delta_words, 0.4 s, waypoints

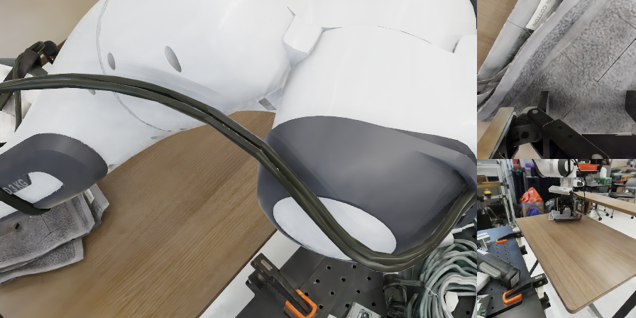R -314 763 345, 0 100 1, -33 1 -95, 79. Camera 781, 0 88 48, 100 0 0

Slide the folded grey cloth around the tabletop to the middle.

R right 65 up 2 away 66 tipnear 1 close 1
